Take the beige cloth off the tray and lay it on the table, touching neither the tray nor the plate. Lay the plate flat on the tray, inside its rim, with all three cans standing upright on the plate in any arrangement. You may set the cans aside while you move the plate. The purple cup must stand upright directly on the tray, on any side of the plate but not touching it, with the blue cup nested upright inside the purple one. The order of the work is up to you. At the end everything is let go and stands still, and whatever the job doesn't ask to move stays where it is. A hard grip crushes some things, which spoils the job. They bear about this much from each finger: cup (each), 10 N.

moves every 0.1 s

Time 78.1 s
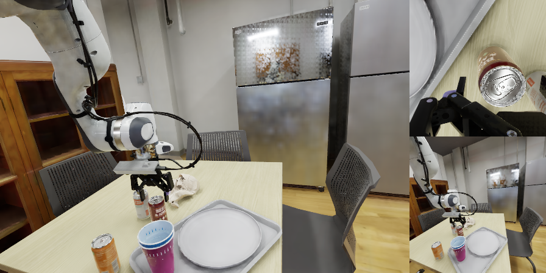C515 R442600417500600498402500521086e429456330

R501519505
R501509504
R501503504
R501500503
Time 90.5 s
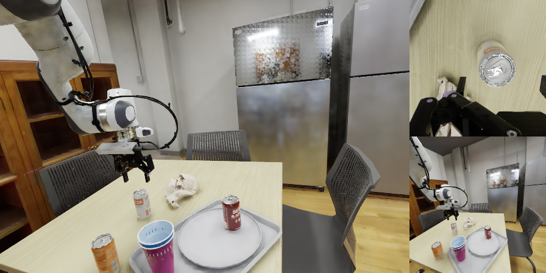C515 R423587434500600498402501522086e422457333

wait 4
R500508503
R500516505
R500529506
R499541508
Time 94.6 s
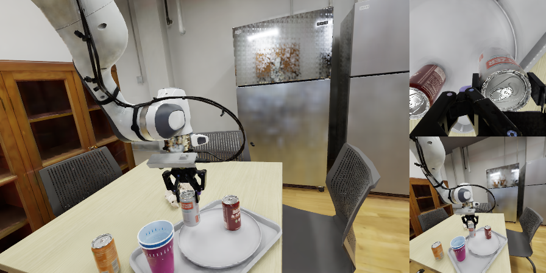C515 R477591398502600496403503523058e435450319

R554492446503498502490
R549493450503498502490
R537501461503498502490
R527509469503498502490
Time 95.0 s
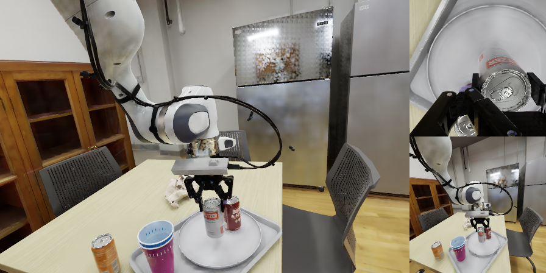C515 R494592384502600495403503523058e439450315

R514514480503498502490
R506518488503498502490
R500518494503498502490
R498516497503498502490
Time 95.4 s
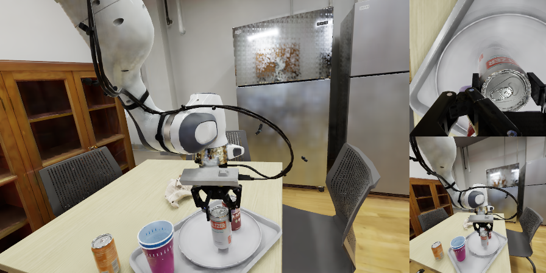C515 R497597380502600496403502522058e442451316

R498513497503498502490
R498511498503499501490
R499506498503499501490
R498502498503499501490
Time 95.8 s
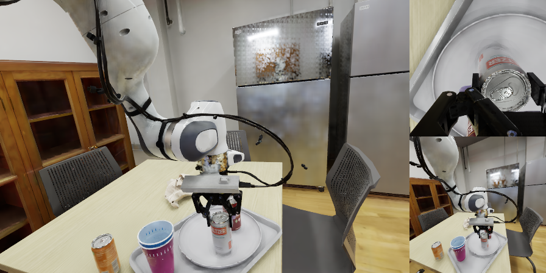C515 R497600380502600496403502522058e443453318

R498499498503499501490
R498497498503499501490
R498497498503499502490
R498497497502499502490
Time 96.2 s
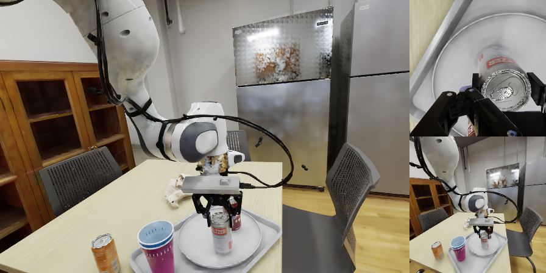C515 R498601380501600497402502522058e444453318

R498497497
R497497498
R496497499
R497497499
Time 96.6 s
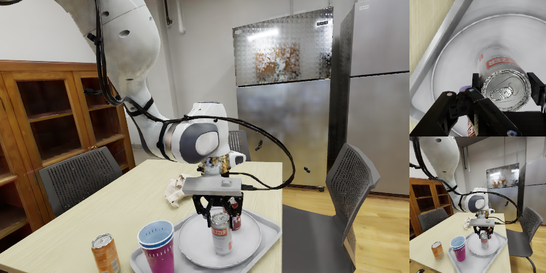C515 R497601380500600498402501521058e444453318

R498497499
R499497499
R500498499
hold
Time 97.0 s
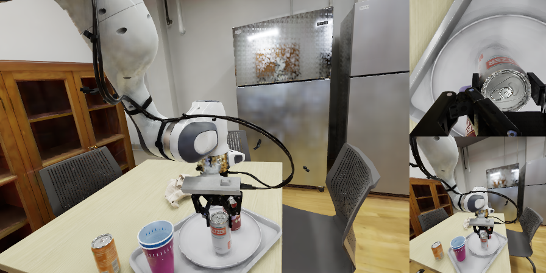C515 R497600380500600498402501521058e443452317

hold
hold
R500501500500500500528
R500501500500500500528
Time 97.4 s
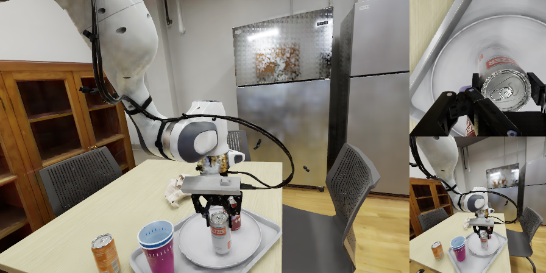C515 R497600380500600498402501521062e443452317

R500490500500500500528
R500480500500500500520
R495459499500500500511
R489443496
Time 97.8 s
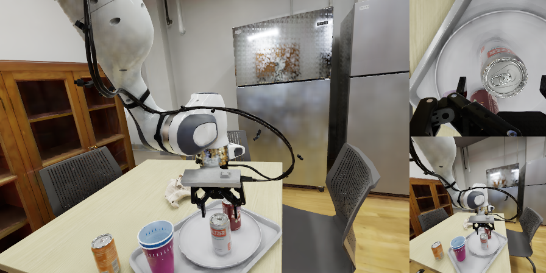C515 R498593381501600500402501521086e440450313

R466444492
R444452488
R423472485
R412488482497502500500
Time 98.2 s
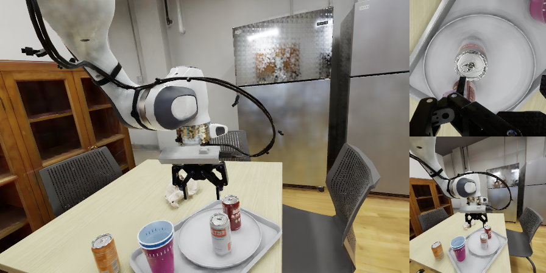C515 R483580381500600501402500520086e430443303

R410498481497502500500
R412501481497502499500
R416501482498502499500
R418501484500503498500
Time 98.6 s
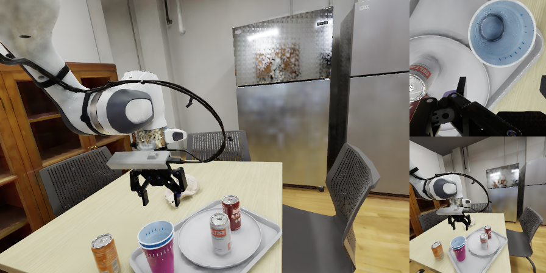C515 R456580377499600498402500519086e420440294

R418500486501503498500
R417500487501503499500
R420500488501503499500
R424499489501503499500
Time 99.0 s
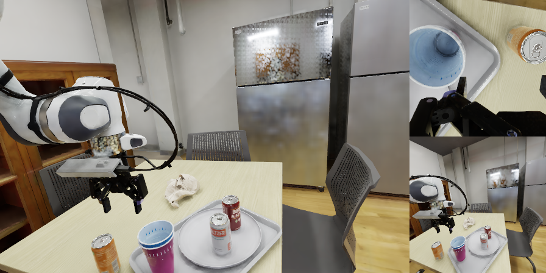C515 R431580374500600498402500518086e412439287

R439506491501503499500
R452513494501503499500
R471518497501504500500
R484520499500504500500
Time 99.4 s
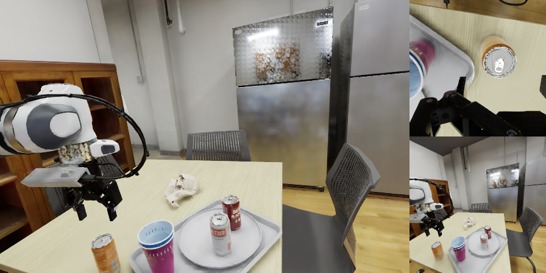C515 R417582371501600499402501519086e409439284

R492516502500504501500
R494512503499503501500
R495508504
R495506505
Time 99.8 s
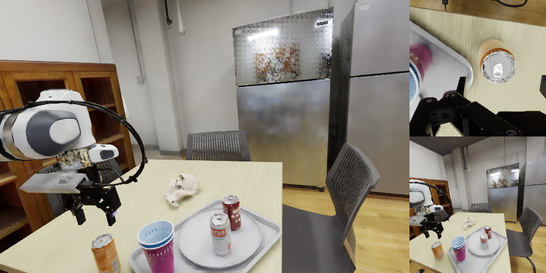C515 R417585371501600499402501519086e409439286

R495505505
R495504505
R496504505
R496503505
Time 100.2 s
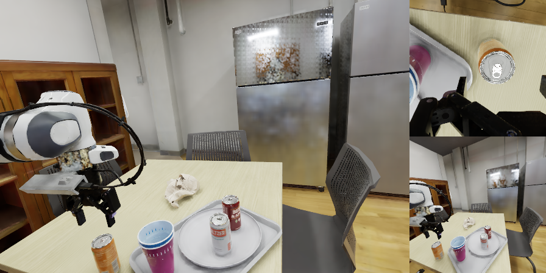C515 R416586371500600498402501521086e410439287

R498502504
R499501502
R501500501
R502499500
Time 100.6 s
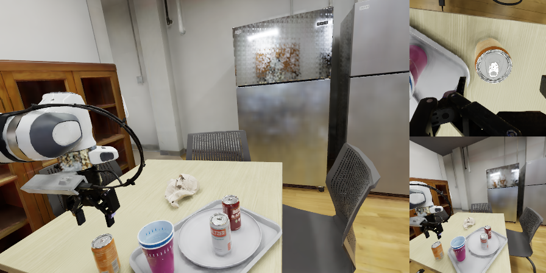C515 R415586372500600498402500522086e410439289

R502499499
R502499499
R502499499
R501499499
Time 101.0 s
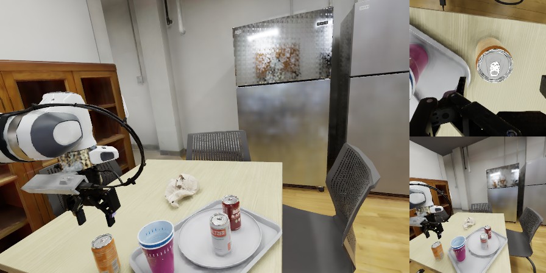C515 R415586372500600498402501521086e411439289

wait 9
R501508498
R501518498
R501532497
R501545497
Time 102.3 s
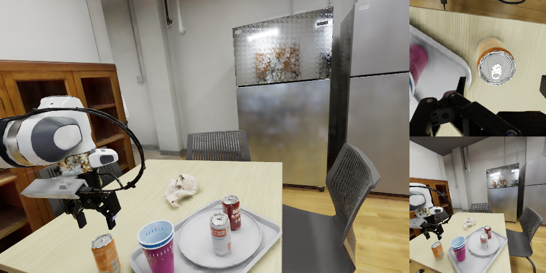C515 R416590372502600499402502521086e412439292

R501546498
R501543499
R501533501
R500525503
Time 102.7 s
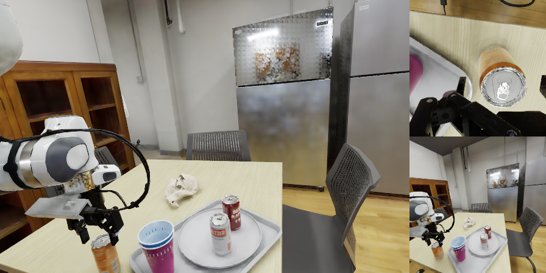C515 R416600370502600498402502521086e416441303

R500516505
R500510506
R500506506
R501505505
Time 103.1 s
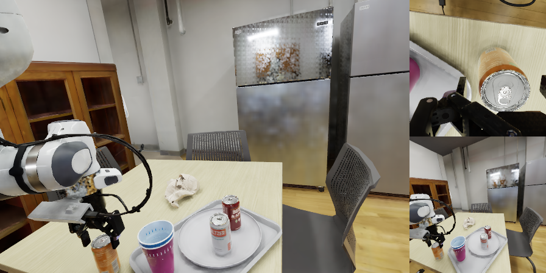C515 R416602370501600498402501521086e417443307

R501504504500500501460
R500503502500500501460
R499501501500500500460
R499500500500499500460
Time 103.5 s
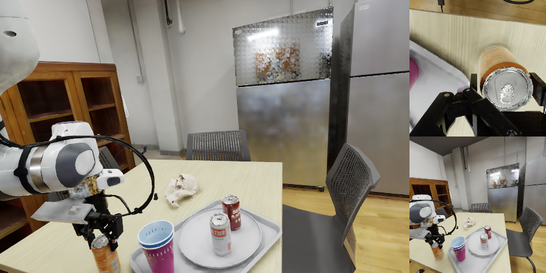C515 R416603371500600498402501522061e418443309

R499499500500499500460
R499498499500500500460
R499498499500500500460
R499499499500500500460
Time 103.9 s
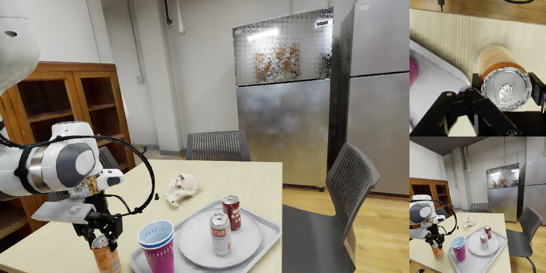C515 R416603371500600498402501521059e418443309

hold
hold
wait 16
R500491500
R500483501
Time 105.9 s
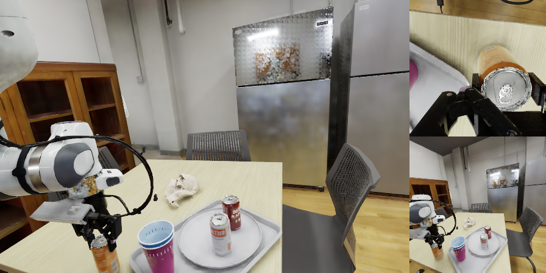C515 R416602371500600498403500523059e417443307

R501460501
R502440500
R503421500
R502408501502497498490
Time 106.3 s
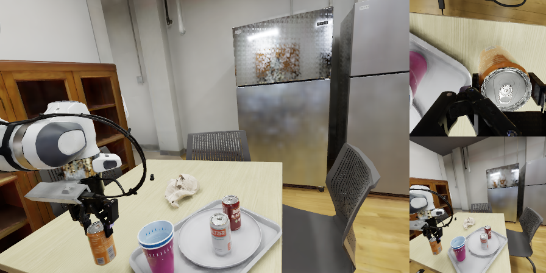C515 R416588371500600497403500524059e411440292

R511407506502497499490
R521411510502497499490
R543436520
R560459529
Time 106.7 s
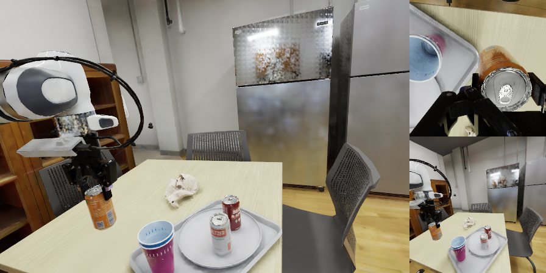C515 R422564374501600500403501523059e405440271

R575482536
R584495541497498501490
R586502544496498501490
R587505547496498501490
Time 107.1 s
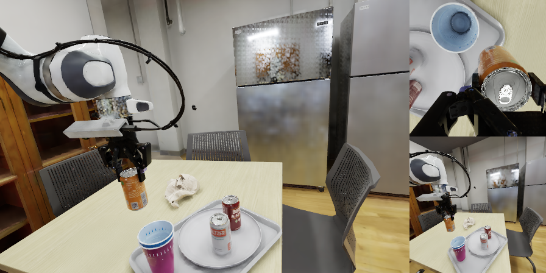C515 R444559382501600502403500523059e410439279

R587506549496498500490
R588506549496498500490
R586516547496497500490
R584526545496497500490
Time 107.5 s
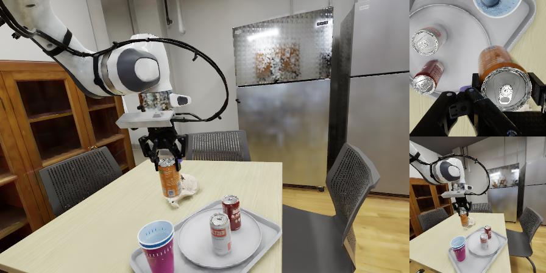C515 R467560393500600503403499524059e420440295

R565550535495497499490
R547571526495497499490
R529581519496497498490
R519582514498497498490
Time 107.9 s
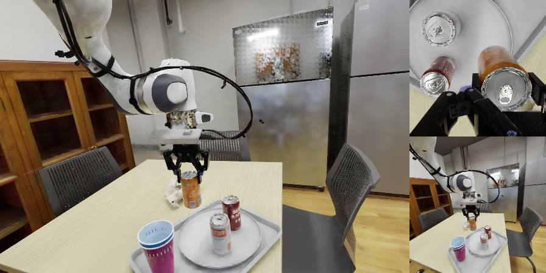C515 R478576398499600500403499523059e431445310

R516570511498497498490
R515558509499498498490
R515543508499498497490
R515534507500498497490
